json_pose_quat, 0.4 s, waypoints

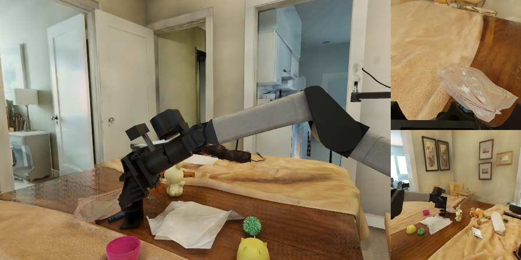R 645 247 63, 70 52 -48, 59 -81 -1, 50. Camera 202 555 285, 60 -79 -11, -80 -60 -2
{"arm": {"position": [0.645, 0.247, 0.063], "rotation": [0.164, -0.818, -0.265, -0.484], "gripper": 0.050}}

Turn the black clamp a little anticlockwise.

{"arm": {"position": [0.648, 0.250, 0.061], "rotation": [0.177, -0.806, -0.283, -0.489], "gripper": 0.015}}
